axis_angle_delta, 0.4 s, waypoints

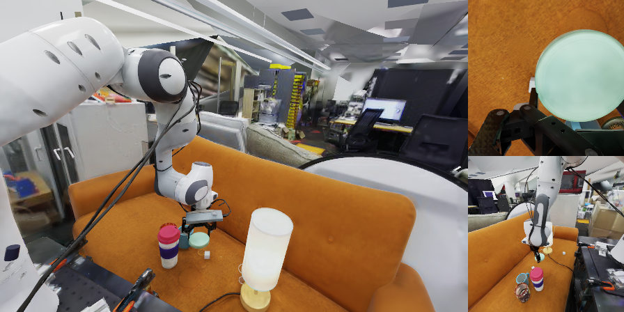R 517 -76 174, -7 -1 -100, -61 79 3, 81. Camera -56 -428 799, 88 33 -34, 38 -92 7

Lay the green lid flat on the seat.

position: -7.0 -2.8 -11.1; rotation: 0.03 -0.26 -0.97 7.3; gripper: 7.2
